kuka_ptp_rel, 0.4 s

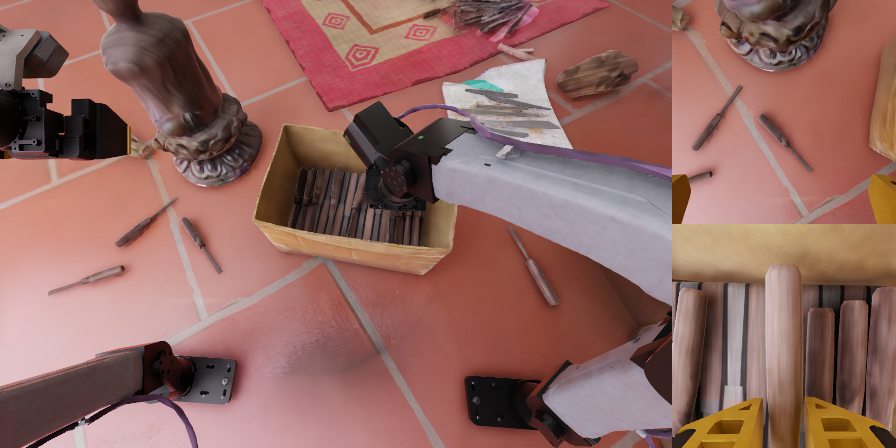R joints 40 107 79 -45 17 42, 342 -70 93, 41 -4 -91, -8 -100 1, 16. L joints 12 78 97 -83 6 10, 278 346 301, 45 -1 -89, 2 -100 2, 93. Camera 57 1 559, 42 6 -90, 6 -100 -4

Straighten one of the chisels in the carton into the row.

R: PTP_REL {A1 0.02, A2 -0.08, A3 0.09, A4 -0.20, A5 0.05, A6 0.15}
R: GRIP(0.0)
